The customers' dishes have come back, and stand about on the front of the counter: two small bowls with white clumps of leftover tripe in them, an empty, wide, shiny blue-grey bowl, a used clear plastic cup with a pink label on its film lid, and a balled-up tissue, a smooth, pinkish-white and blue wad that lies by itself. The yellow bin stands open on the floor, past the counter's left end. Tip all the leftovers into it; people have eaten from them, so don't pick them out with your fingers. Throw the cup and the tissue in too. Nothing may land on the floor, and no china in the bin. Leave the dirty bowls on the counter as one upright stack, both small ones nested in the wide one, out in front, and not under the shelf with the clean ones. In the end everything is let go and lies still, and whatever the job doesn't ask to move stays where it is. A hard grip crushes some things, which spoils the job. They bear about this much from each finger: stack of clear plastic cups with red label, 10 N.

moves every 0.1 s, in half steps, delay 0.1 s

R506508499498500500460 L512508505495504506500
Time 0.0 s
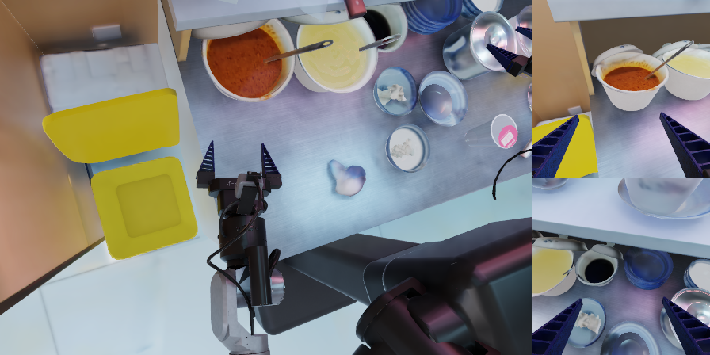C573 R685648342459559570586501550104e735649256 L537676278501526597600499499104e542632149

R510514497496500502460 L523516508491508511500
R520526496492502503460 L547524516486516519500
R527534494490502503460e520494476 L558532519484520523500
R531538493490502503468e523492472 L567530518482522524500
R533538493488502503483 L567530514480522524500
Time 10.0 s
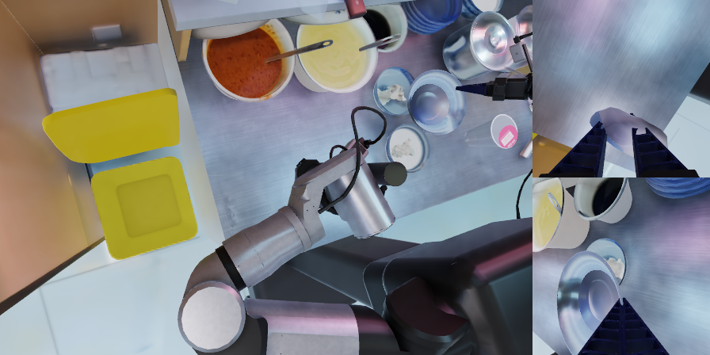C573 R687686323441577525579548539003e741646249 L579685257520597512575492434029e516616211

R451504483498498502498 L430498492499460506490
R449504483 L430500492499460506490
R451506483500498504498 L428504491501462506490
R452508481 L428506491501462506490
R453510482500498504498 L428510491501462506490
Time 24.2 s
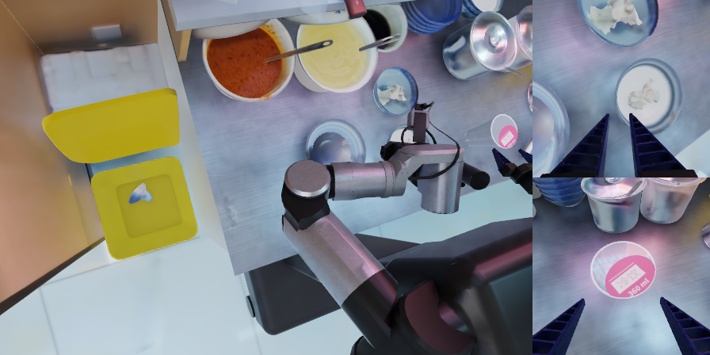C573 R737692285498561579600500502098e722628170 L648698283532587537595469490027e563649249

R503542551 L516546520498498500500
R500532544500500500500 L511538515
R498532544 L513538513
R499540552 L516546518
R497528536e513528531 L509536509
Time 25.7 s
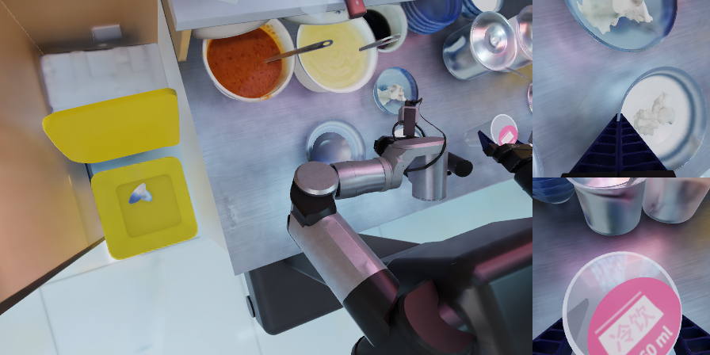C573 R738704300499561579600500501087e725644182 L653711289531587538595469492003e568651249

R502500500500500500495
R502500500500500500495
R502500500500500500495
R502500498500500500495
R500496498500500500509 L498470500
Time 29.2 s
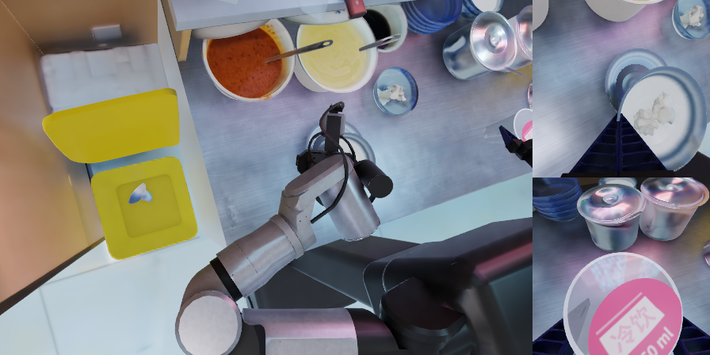C573 R738687300499561579600499501085e730638181 L588684274531587537595470491003e516619208

R498496500 L490498503
L490498501
L492498503
L495498506
L497498506
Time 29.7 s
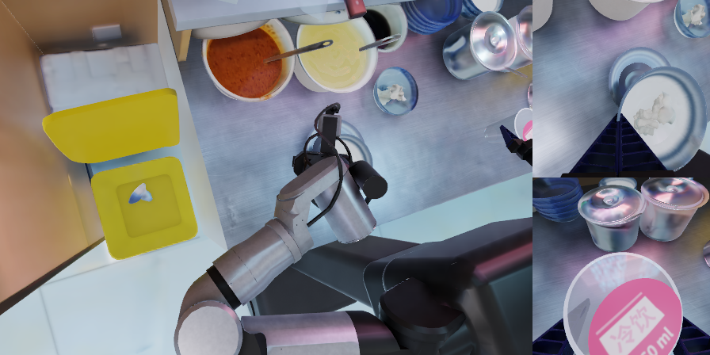C573 R738686300499561579600500501085e730637181 L587683273532587537595470491003e515617206

L497498506
L497498506
L497498506
L497500506
hold
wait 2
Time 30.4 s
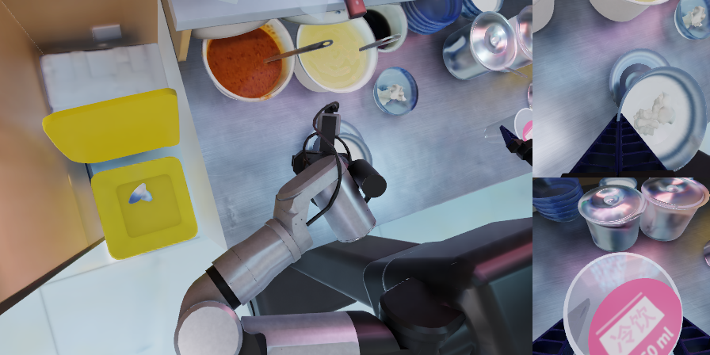C573 R738686300499561579600500501085e730637181 L586683273532587538595469491003e515616205

hold
R492500499500498500500 L486502503
R486502501500494500500 L471504505500502500498
R474506502500488500500 L445510507498504500498
R468510503500486500500 L433512510498504500498
R468510501500486500500 L424516513498502502498
R466510501500484500500 L427516509500504500498
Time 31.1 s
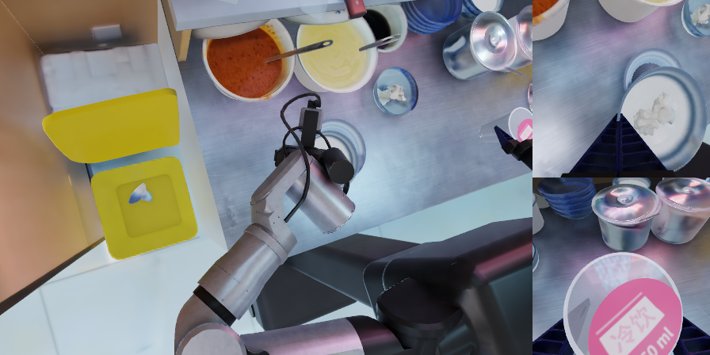C573 R732687301493561579600499510085e731636181 L576685275534587536594469487003e514610201

R466510501500484500500 L423516505
R466510501498486502500 L423516503498502502498
R466510501498486502500 L428516501
R466510501500484500500 L426516501498502500498
R466508501502486500500 L426516497498504500498
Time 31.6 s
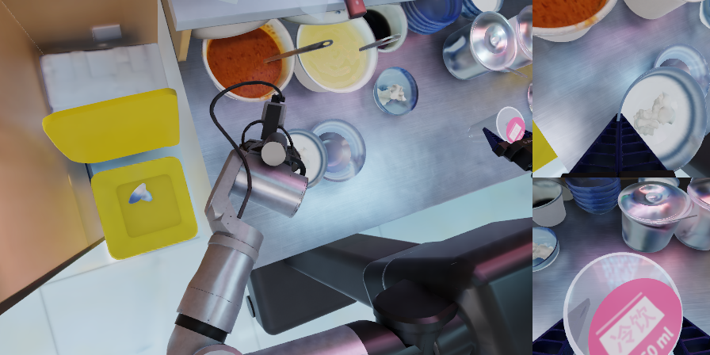C573 R724689301482562577597499524085e734634183 L558688277536587534593469482003e514605196

R466508501500486500500 L424518495
R464508501500484500500 L424518493500502500498
R464506501500484502500 L427520491498502500498
R466508499500486502500 L428520491498502500498e501528494
R466506499500486500500 L429520489498502500498
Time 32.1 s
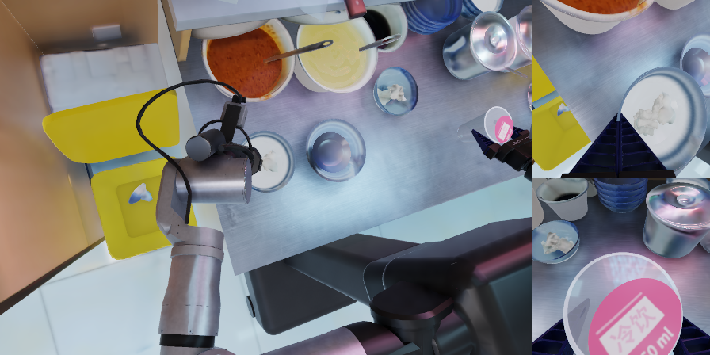C573 R715690300471562573593500537085e737633185 L540693276537587533592469477003e514607194

R464506499500486500500 L431520488498502500498
R462506498500484500500 L431520488500502500498
R460506498500484502500 L431520488500502502498
R464504499500486502500e503508510 L431520488498502502498
R466504499502486500500e503510510 L433516488497502506498
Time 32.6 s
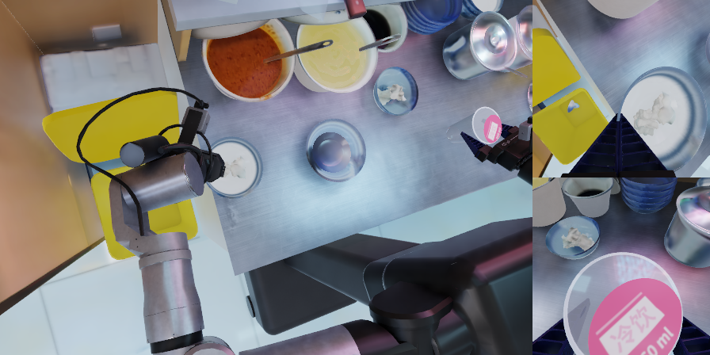C573 R706692300462562569587500549085e740633188 L523698273537587531592470474003e515613194

R464506497502486500500 L429514485497502510498
R464506497500486502500 L431514484497504510498
R464504497500486502500 L431514484495502512498
R464504497500486500500 L429514483495502516498
R462504494500486500500 L431512484496504518498
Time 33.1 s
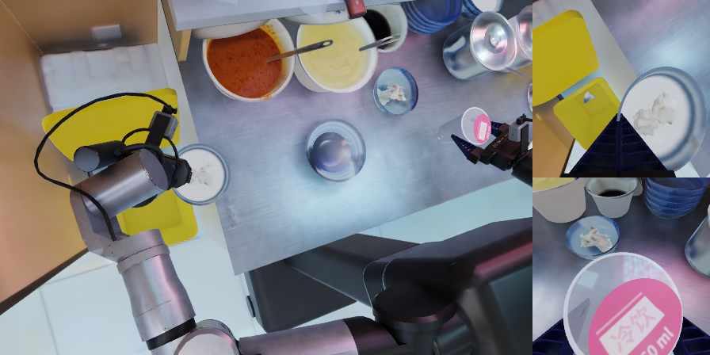C573 R697693299453562563580500560085e742634192 L503702269528592528594480471003e515617198

R462502494500484500500 L433514482496504520498
R463504493500484500500 L431514482494502522498
R464504495500486500500 L431514482494502522498
R464504495500486502500 L433514484496504524498e502510500
R462502494500486500500 L433516484495504528498e502510498
